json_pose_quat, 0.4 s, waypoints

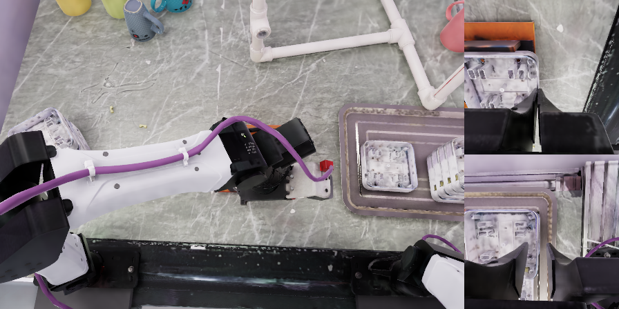R 149 -442 109, -3 -66 -75, -100 5 0, 30. L 155 -25 59, 3 -31 -95, -100 0 -3, 2. Camera -2 7 706, 34 3 -94, 3 -100 -2
{"right": {"position": [0.149, -0.442, 0.109], "rotation": [0.254, 0.646, -0.677, 0.244], "gripper": 0.030}, "left": {"position": [0.155, -0.025, 0.059], "rotation": [0.102, 0.695, -0.701, 0.121], "gripper": 0.002}}

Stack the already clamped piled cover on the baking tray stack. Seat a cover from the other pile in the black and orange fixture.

{"right": {"position": [0.150, -0.442, 0.149], "rotation": [0.255, 0.645, -0.677, 0.246]}, "left": {"position": [0.161, -0.024, 0.038], "rotation": [0.111, 0.696, -0.697, 0.129], "gripper": 0.000}}
